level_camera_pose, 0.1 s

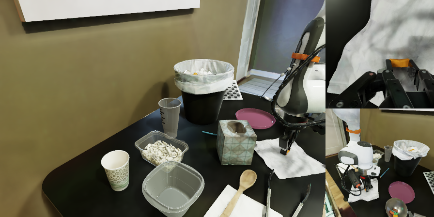R 466 523 613, -1 100 0, -77 0 -64, 30. Camera 543, -2 46 89, 100 4 0
R616631403499600500423500436030

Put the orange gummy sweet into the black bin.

R616619404500600500423500436000
